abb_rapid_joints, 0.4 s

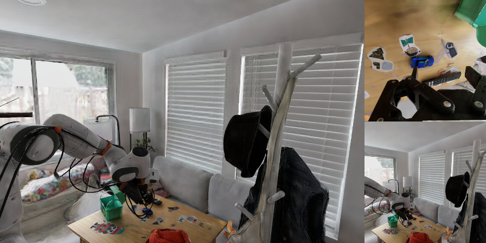R joints 7 -4 3 -133 33 145 -21, 562 143 87, 27 36 -89, -16 93 33, 87. Camera -58 -730 650, 72 68 -14, 69 -72 3
MoveAbsJ [7.3,-3.6,2.6,-132.9,33.1,145.5,-21.1], vmax, fine, tool0;
g_MoveTo 87.4;

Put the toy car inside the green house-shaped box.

MoveAbsJ [7.0,-3.1,5.1,-134.3,15.7,151.8,-1.0], vmax, fine, tool0;
g_MoveTo 88.0;
